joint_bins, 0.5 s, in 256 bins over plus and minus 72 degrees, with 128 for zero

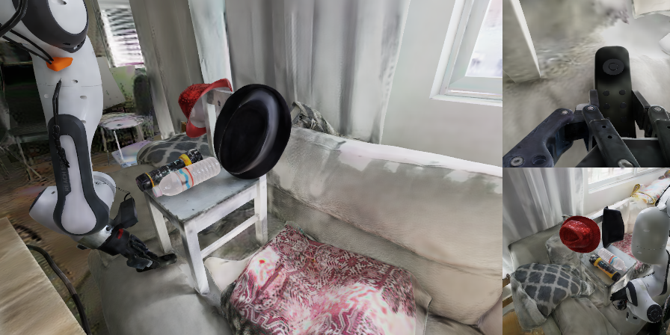R joints 26 74 8 -111 -118 136 -13, 375 181 77, 47 -32 -82, -39 -91 13, 37. Camera 160 -414 658, 68 57 -46, 62 -79 -6

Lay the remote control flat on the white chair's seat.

128 112 131 112 131 128 128 0
